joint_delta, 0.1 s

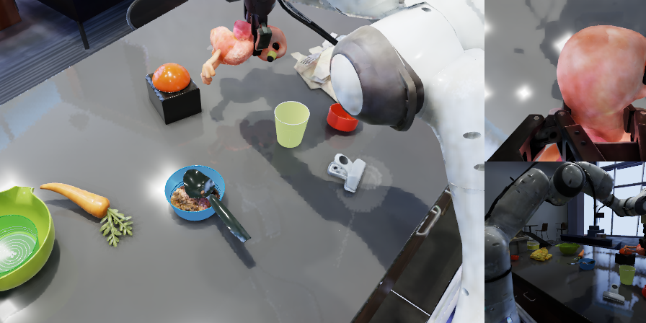R joints -22 39 -9 -72 7 121 -86, 692 -376 147, 15 -9 -98, -80 58 -17, 45. Camera 128 346 760, 43 -51 -74, -77 -64 0

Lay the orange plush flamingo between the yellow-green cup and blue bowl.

R563377463310476556658461
